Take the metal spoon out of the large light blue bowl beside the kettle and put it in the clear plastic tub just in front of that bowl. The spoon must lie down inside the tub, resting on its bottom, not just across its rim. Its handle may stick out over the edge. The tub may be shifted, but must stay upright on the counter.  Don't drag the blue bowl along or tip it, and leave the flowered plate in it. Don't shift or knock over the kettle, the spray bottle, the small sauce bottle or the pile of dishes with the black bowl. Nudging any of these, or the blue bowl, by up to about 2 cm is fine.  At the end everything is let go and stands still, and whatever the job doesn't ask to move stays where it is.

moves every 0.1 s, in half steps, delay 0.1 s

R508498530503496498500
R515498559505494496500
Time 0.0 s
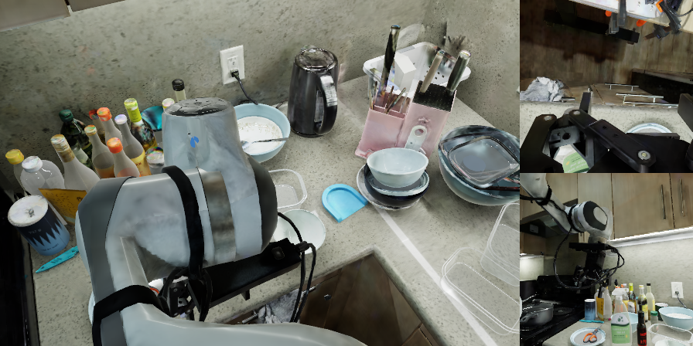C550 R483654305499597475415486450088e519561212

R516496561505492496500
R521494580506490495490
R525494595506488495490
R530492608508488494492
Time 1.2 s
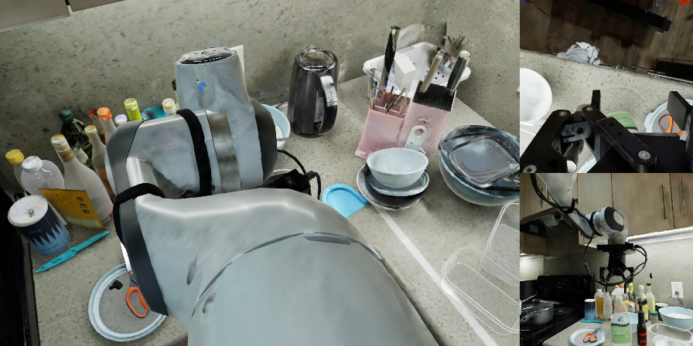C550 R490653333506599484420495440071e513558231

R525492592507488492500
R525494595507488492494
R524496600508488494494
R527496611510488493495
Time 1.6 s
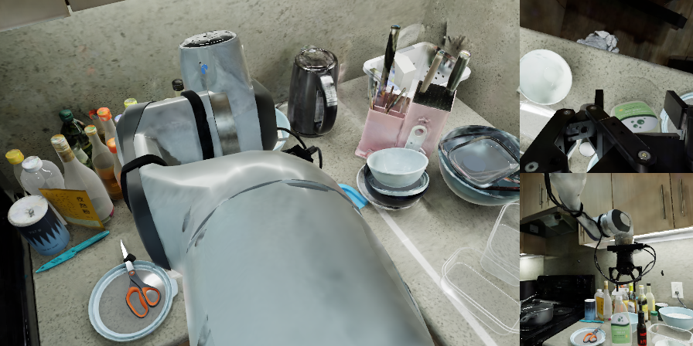C550 R493653347510599489424500435063e510559240

R524496590506490495500
R522498594508488494494
R522500601508488494494
R522500611510486493495
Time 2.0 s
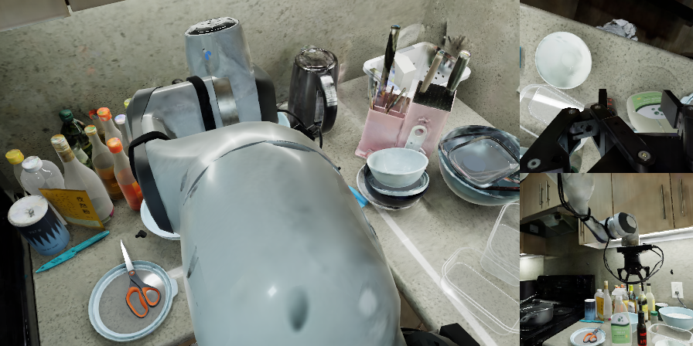C550 R495653358512599493427504432057e507560248

R521500593507488492500
R520504595508488491494
R519506601510488493494
R520508611511486491494
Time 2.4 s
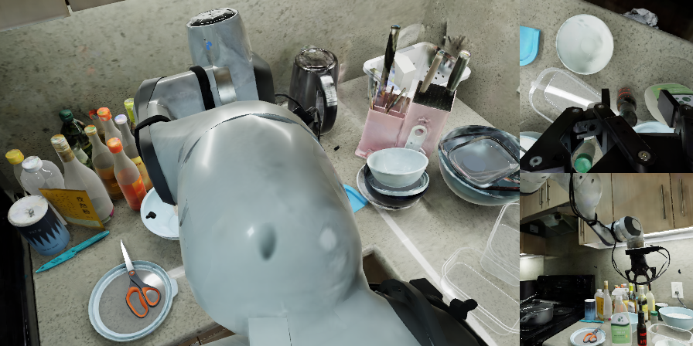C550 R497654370515599497430508429051e505562256

R518504592508488494500
R515508595507488492495
R514510600510486493495
R514514610511486491500
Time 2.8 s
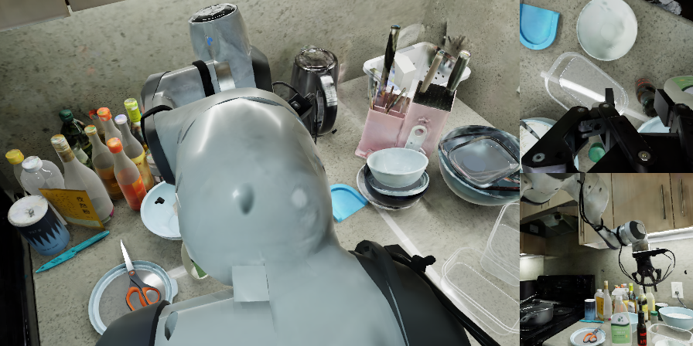C550 R498657381517599501434512426045e502565264

R513510593510488493500
R512514594508488491500
R511516600510488493500
R510520611511486491500
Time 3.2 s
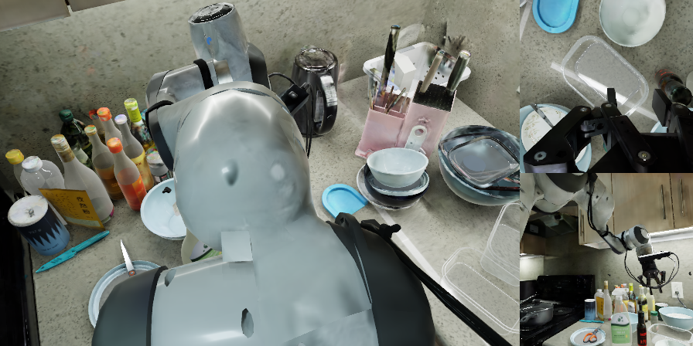C550 R498660393519598506438517423043e500570272

R511514593510488493500
R509520594510488493494
R505522599510486493494
R504524608511486491495
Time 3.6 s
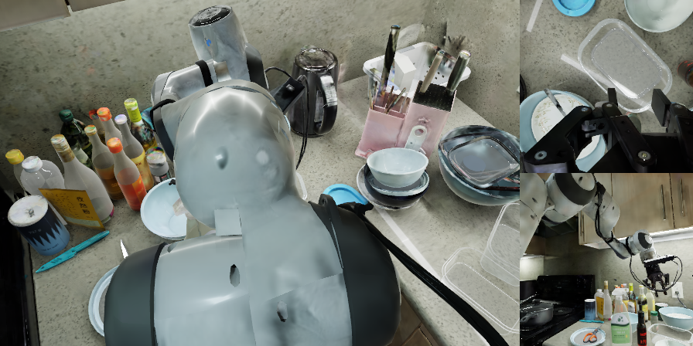C550 R498664404521597511442521421039e498575280

R504520590510488493500
R501524593510488493500
R499526597511488491500
R498530605511486491500
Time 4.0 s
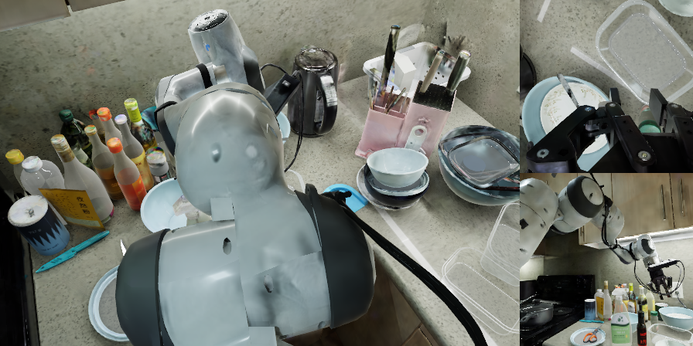C550 R498669415523596515447525419036e496582287

R498524590510488493500
R497528591510488493494
R495530592510488493494
R495528592510488493500
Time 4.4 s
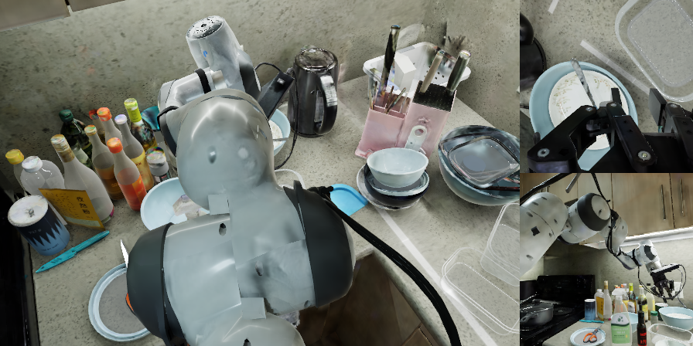C550 R497674425525595520451530418032e495590295

R494526588511488494500
R498516570509490496500
R499512561509490496500
R499506554508492497500
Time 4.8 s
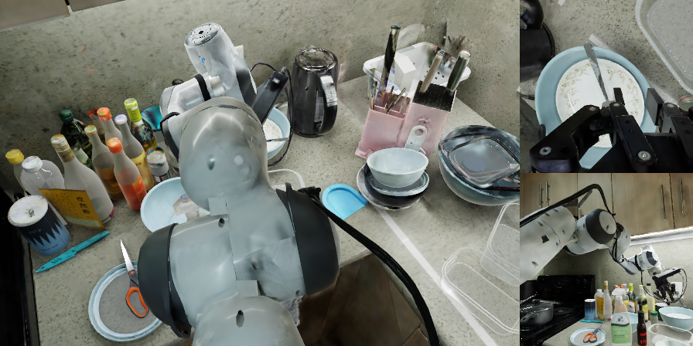C550 R495680433526594523455533417030e494599300

R499504551508492497500
R498504547506492498500
R498504544506494498500
R499502541506494498500
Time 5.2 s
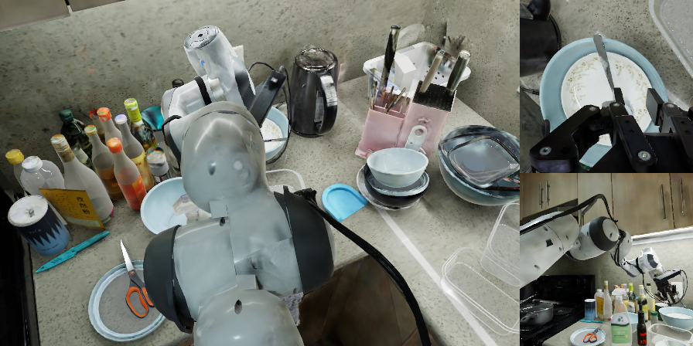C550 R495681437526593525457535417030e493603303

R498502537506494498500
R500500536503494498500
R500498533503494498500
R502496526503494498500
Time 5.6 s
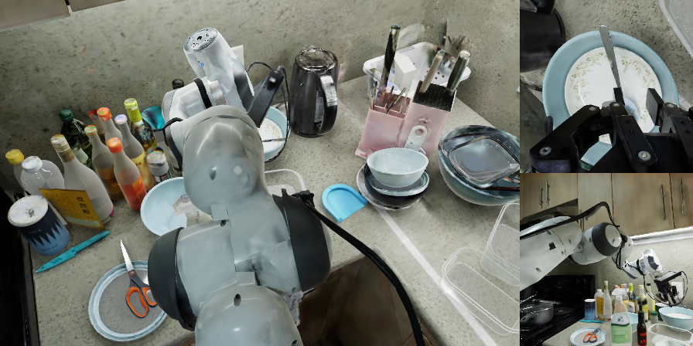C550 R494683441527592527459537417030e493607305

R503494518
R503492513
R503490513
R503490513
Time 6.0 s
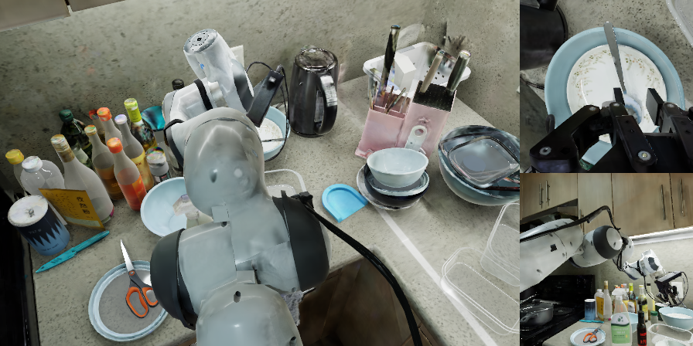C550 R494684443527592528460537417030e493609306

R503492510
R504496505
hold
hold
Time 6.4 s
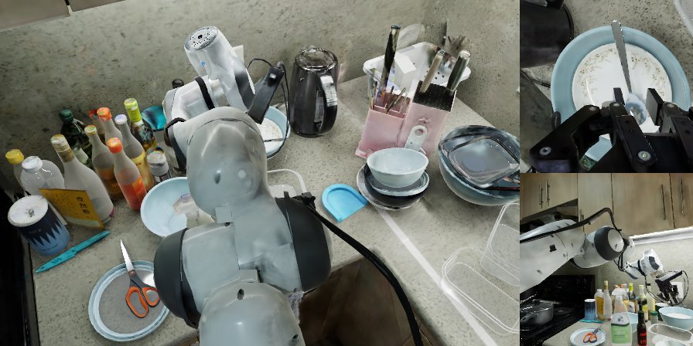C550 R495683444527592529461538416030e494610306

hold
hold
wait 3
R502516503498490501500
R504532509498480501500
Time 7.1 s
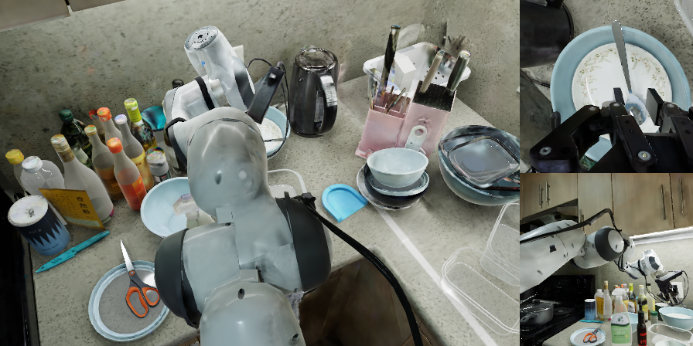C550 R494683444527592529461538416030e494611306

R508556517497466502500
R511572524498456504500
R512580526498458504500
R511576524499466506500
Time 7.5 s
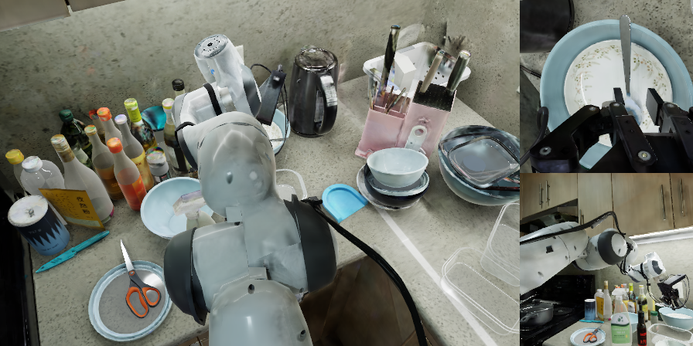C550 R495688446523593530473536410030e496613308

R504560522501474504500
R496546521504484505500
R491534522504490505500
R490528520504494505500
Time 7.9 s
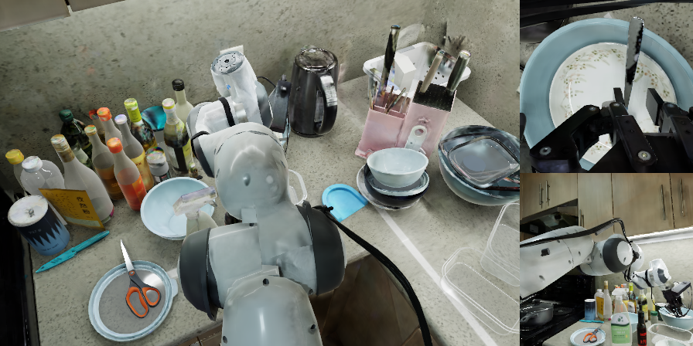C550 R498700448518593531487533407030e500619310

R493524520505496506500
R495522519505498506500
R493520518505498506500
R493520518505498506500
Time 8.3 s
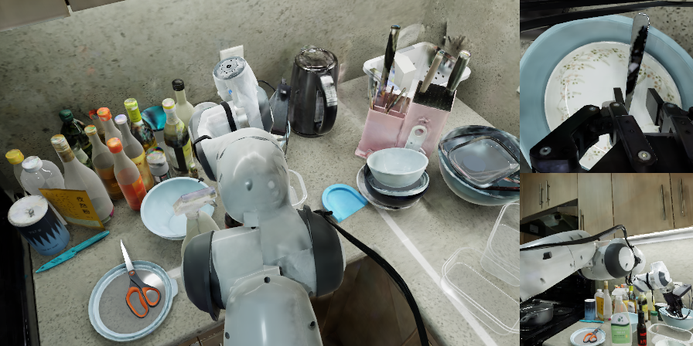C550 R499703449518593531488533406030e500622311

R492520516504498505500
R492516516504498505500
R491512514504500505500
R491506512504500505500
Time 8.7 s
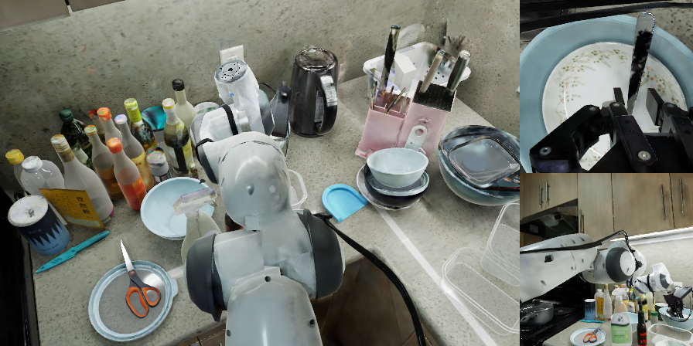C550 R499706450518593531489534406030e500625312

R492504509504500505500
R492502506504500505500
R492502506
R492500506
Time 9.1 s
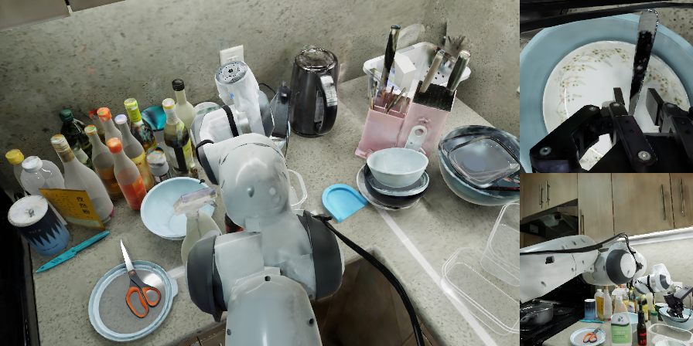C550 R499706451517593532488534407030e500627312

R495502504
R498502504
hold
hold
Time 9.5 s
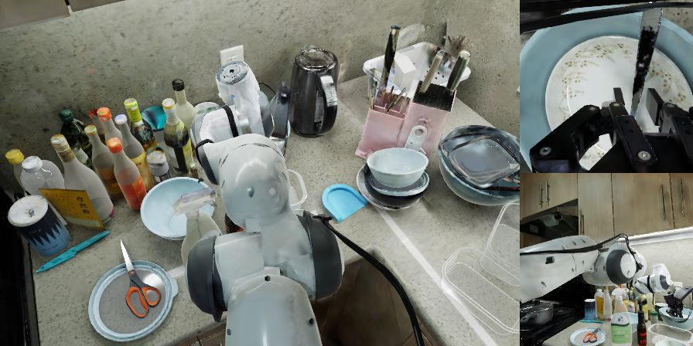C550 R498706451515593533488535407030e500627312

hold
hold
hold
hold
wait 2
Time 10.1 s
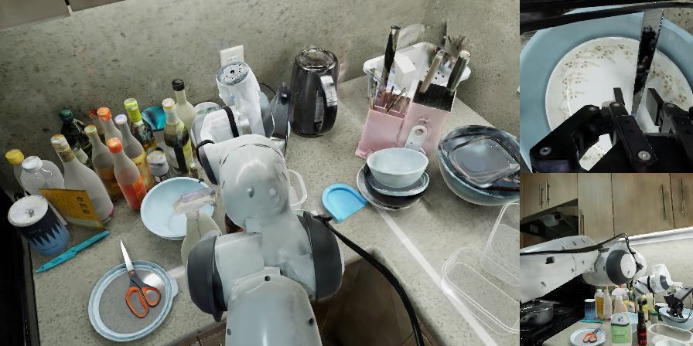C550 R498706451515593533488535407030e500627312

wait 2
R499500498500500500470
R499500498500500500470
R499500498500500500472
R499500498498500501481
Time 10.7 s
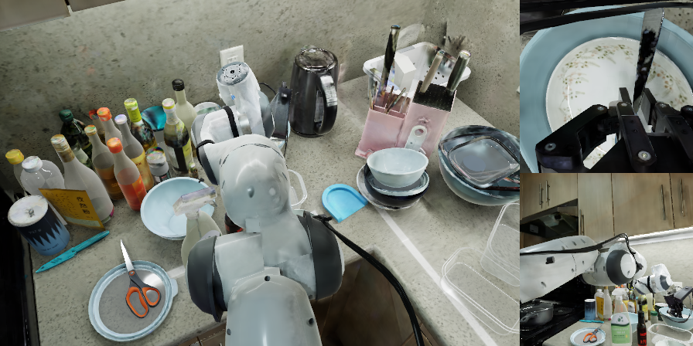C550 R498706452515593533488535407014e500627312

R500500497498500501490
R500500497497500500491
R500500497499500498491
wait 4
R502466496
R504432492
R507386487
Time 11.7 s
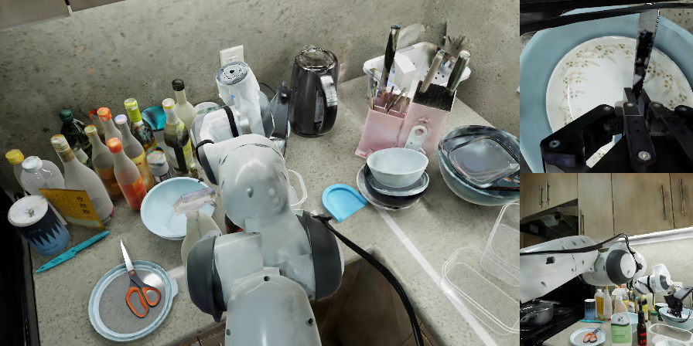C550 R498706452515593533488535407009e500627312

R511352479
R522344456496496501491
R529350432494492502491
R536392409492482503491
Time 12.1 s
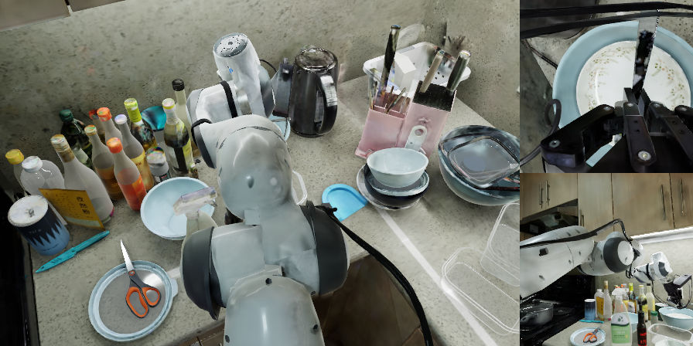C550 R499685452516592535490537408009e501616309

R538432392488472504491
R530464388489468506491
R525490385490464507491
R518504383492462509491
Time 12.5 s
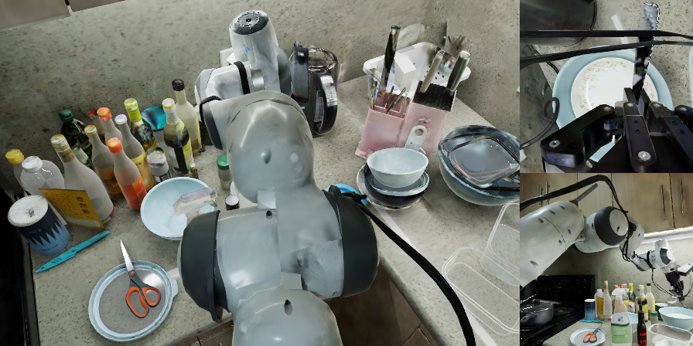C550 R507674441512594532501532405009e505597301

R517512381493462508491
R511524386495464506491
R504532394496468505491
R497536407499474506491
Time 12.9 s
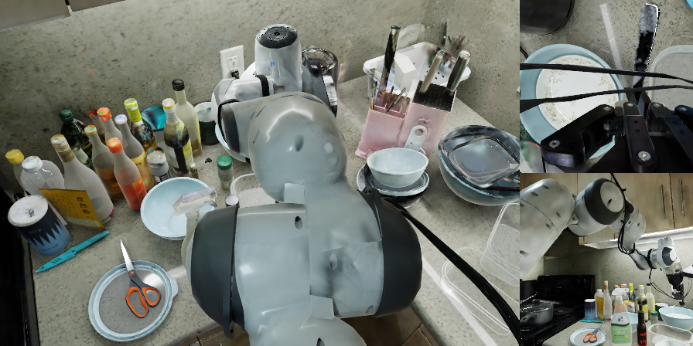C550 R512677428504596529517528405009e510586293

R492530423501478504491
R488526441501484504491
R486520455502488503491
R484514467502490503491
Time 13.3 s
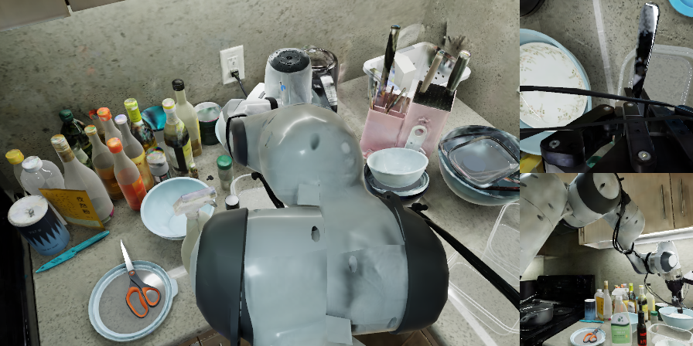C550 R513684418501596526526525407009e512581289

R483512475505492504491
R484508479505494504491
R487504483505494504491
R488502484504494505491
